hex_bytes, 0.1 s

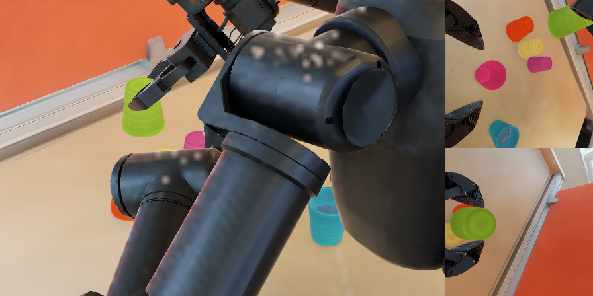R -142 653 1088, -70 69 19, 24 -1 97, 60. L -1 749 898, 2 71 71, 100 0 -4, 92. Camera 878, 0 57 82, 100 0 0

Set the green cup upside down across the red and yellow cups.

800800800800800800C9C80080080080080080000D
